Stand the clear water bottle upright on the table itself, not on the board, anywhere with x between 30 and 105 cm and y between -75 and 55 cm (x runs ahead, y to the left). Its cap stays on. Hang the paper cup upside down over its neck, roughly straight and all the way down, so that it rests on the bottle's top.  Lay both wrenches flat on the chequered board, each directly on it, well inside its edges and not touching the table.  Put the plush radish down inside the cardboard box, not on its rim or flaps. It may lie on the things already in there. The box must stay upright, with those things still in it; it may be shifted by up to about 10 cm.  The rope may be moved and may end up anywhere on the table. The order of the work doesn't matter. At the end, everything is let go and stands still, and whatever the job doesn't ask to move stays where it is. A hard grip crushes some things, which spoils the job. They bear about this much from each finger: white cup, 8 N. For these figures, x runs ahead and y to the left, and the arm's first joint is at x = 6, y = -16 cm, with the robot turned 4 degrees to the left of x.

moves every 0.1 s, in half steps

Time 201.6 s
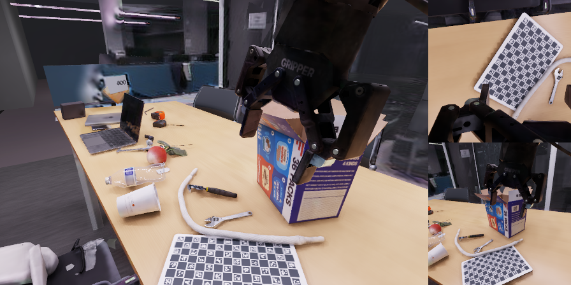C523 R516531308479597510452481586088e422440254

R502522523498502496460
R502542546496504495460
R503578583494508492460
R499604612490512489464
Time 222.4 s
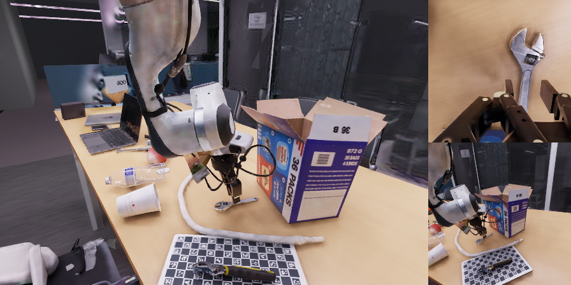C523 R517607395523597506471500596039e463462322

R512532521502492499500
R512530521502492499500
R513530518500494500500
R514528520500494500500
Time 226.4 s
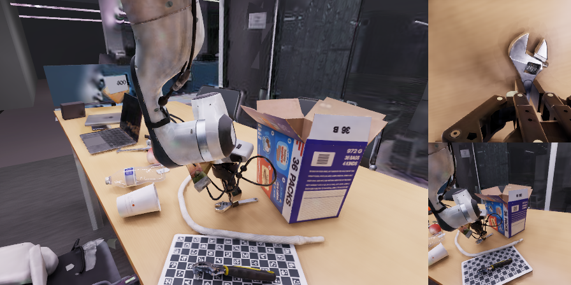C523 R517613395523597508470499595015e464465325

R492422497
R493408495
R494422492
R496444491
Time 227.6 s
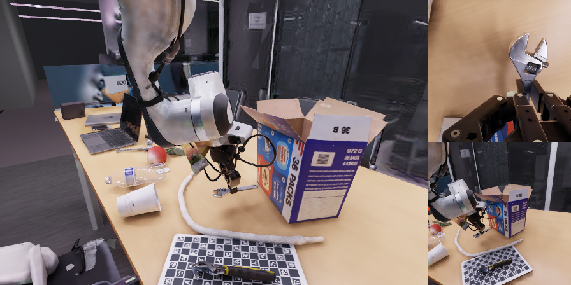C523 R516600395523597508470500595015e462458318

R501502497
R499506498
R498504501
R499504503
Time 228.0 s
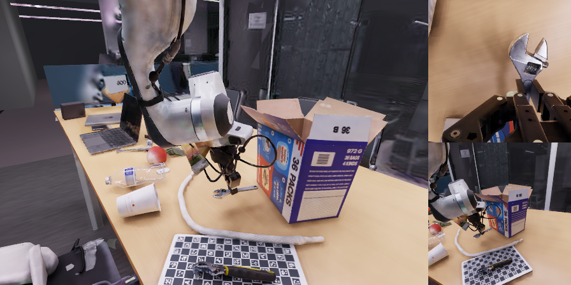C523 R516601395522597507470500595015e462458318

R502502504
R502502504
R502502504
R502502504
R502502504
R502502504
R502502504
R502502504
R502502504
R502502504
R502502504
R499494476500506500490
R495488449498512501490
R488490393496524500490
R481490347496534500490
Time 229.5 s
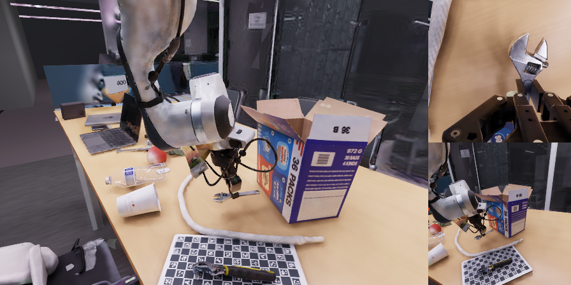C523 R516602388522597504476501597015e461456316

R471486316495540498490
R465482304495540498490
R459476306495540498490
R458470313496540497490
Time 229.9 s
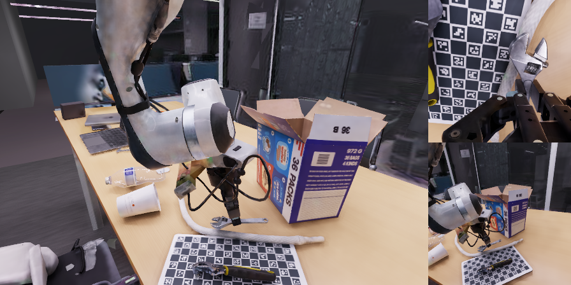C523 R515602361524597495496506600015e457450309

R463492360499530498490
R466516403502522499490
R473532449502512499490
R483542475502508499490
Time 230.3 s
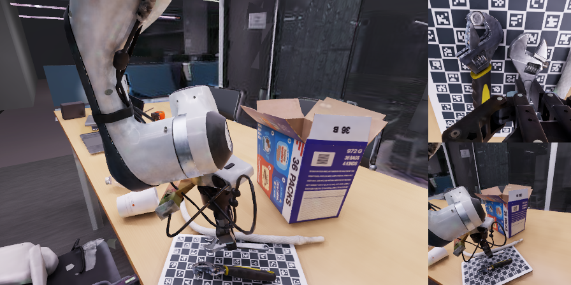C523 R511604346523597492506506600015e456447304

R493538490
R500534496
R504526498
R507518501
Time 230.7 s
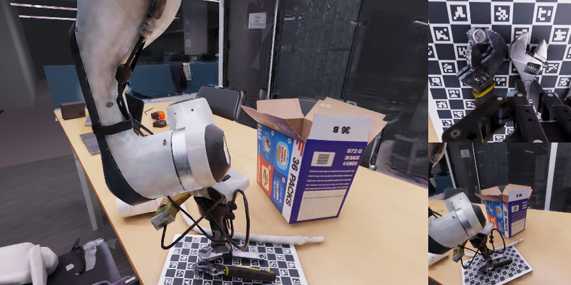C523 R509609345522597493507506600015e457450308

R510508502
R512504503
R512500501500500496519
R510500502500500496519
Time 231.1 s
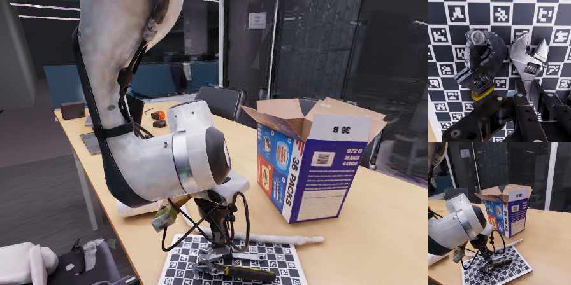C523 R509610345522597493507506600018e457450310

R510500502498500496519
R507502501499500498511
R504502500
R504502498
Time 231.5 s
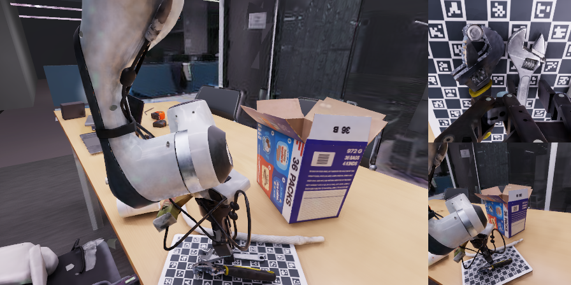C523 R510610345523597493507506600033e457451310

R501502497
hold
hold
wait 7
R498466501
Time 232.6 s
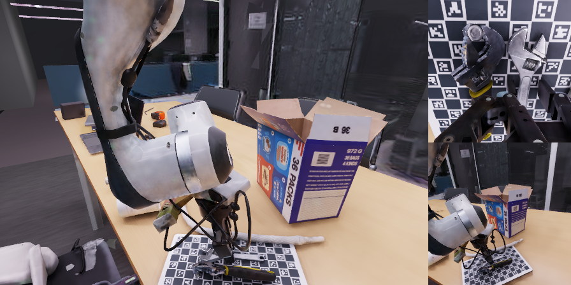C523 R510610345524597492507506600033e456450310

R495434503
R458416532501496497540
R419406562503490496540
R373420586504486494540
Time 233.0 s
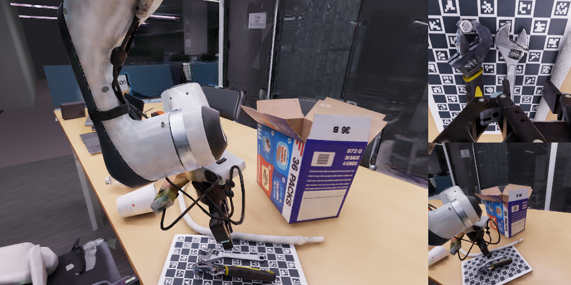C523 R507601351527596493506506600049e453446303

R345440598504486494540
R334456598505486491535
R340466596504486489526
R350468598503486488517
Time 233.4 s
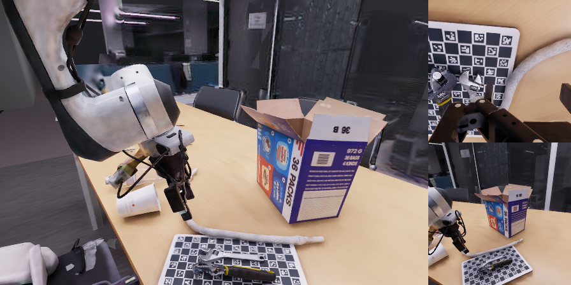C523 R484594367531595497498504600084e445443299

R357466603505486487508
R358466607506486484500
R359468608506486484500
R357474609505486482500
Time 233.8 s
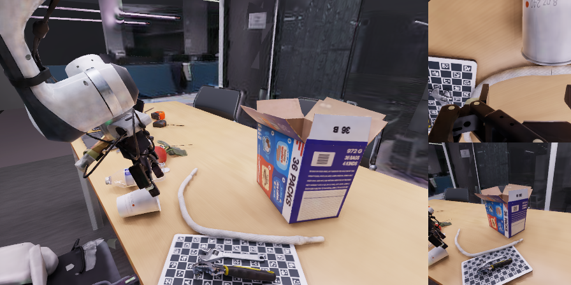C523 R462588383539592503490500600088e438444301

R357484609503486483500
R357494612503486483500
R355500613500488482500
R351508615500488482500
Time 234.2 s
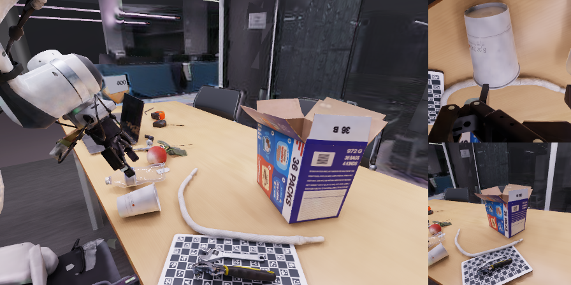C523 R442584399547588510482499598088e430447307

R348514616500490482500
R351522610501490484500
R357528603499492485500
R394540580497494490500
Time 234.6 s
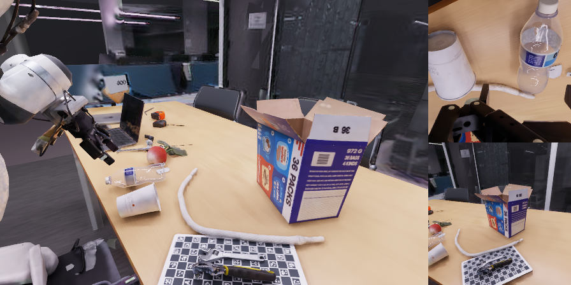C523 R422583415554583515476498597088e420455317

R428546562497498493500
R459542535
R477532518
R481522502
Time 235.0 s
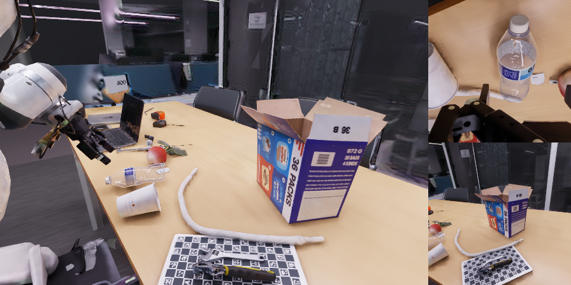C523 R417587422556581516475499597088e416461323

R482514495
R484510490
R487508491
R490504494
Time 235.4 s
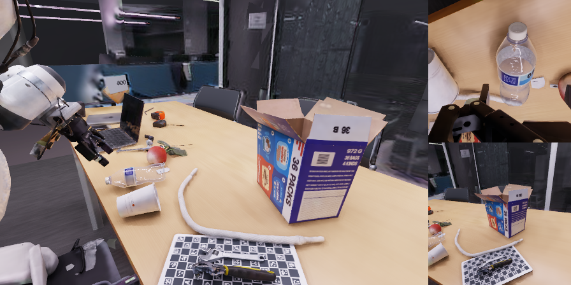C523 R415589421556582514476499597088e415462324

R496502495
hold
hold
hold
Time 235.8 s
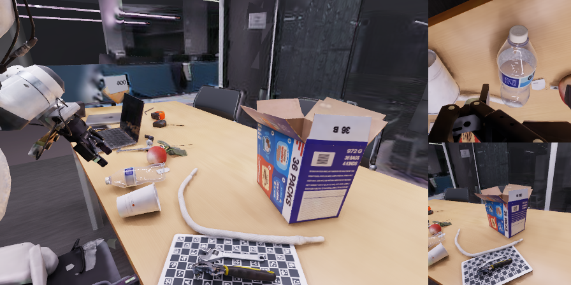C523 R414589421556582514476500597088e415463324

R520524504500492500500
R538548506500488500500
R554572511500486500500
R565588515502486499500
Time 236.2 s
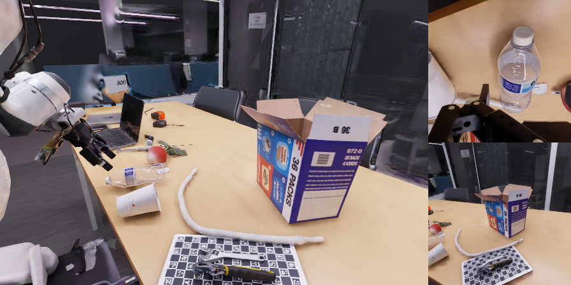C523 R419594422556582514473502596088e415465326

R563586516503490501500
R553576517503492501500
R538556515504494503500
R526540516505496502500
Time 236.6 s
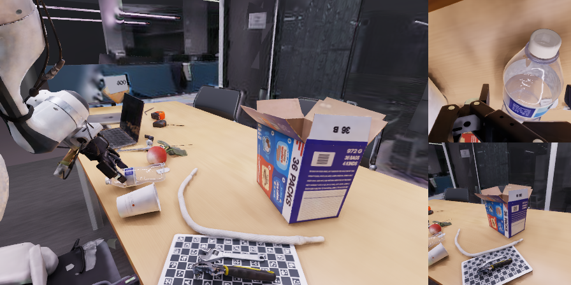C523 R427606422555582514471503595088e416470331

R516526519507496501500
R511518519507496501500
R508514516507496501500
R507510514507498501500
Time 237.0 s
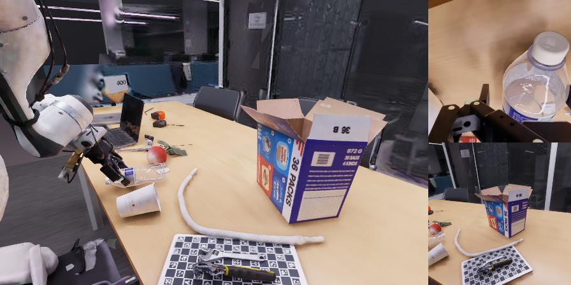C523 R428608423555582514470504595088e416471333

R506508513507498501500
R504506513507498501500
R504504513507498501460
R504504513507498501460
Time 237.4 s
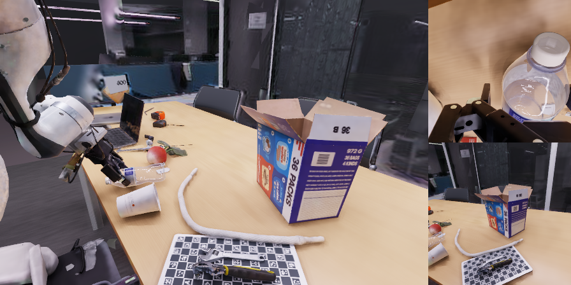C523 R428609423555582515470503595080e416472333

R503504512507498501460
R504504509505498502460
R503504505505500502460
R501504502503500501460
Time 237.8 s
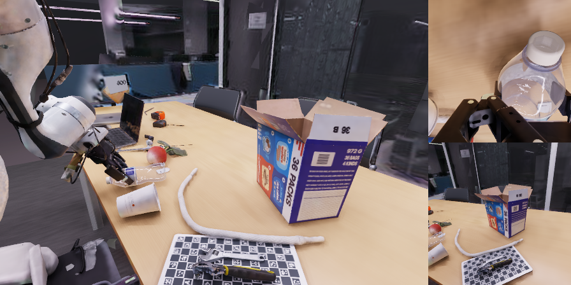C523 R429609425555582517469501595061e416472333

R501504497501500502460
R500504496500500500460
R499504494
R499504494
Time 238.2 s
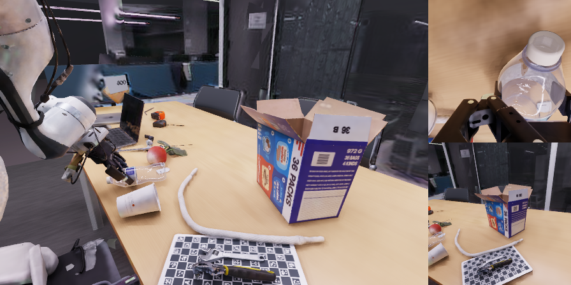C523 R429609425555582518469500595061e416472333

R499504494
R499502494
R499502494
R499502494
R492474493
R486446489
R481432489
R480418485
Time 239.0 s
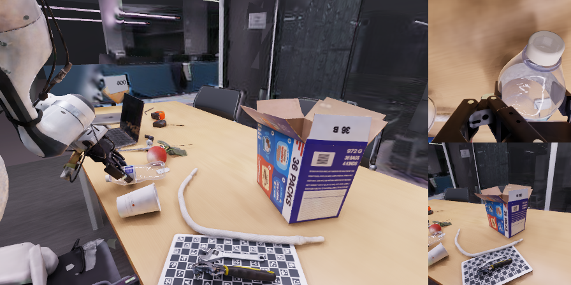C523 R428606426554582519468499595061e416471332

R485428483
R492444479
R497460479493502499490
R499470480493502499490
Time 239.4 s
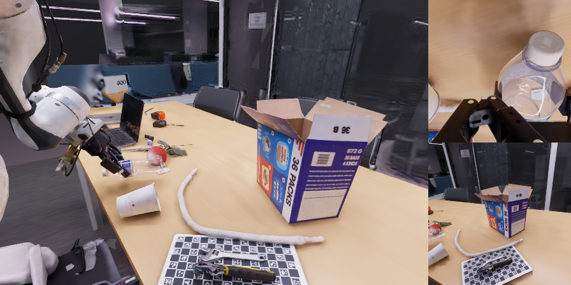C523 R426601425555582519469498595061e417467330

R497474486493500499490
R497480490
R498490496
hold
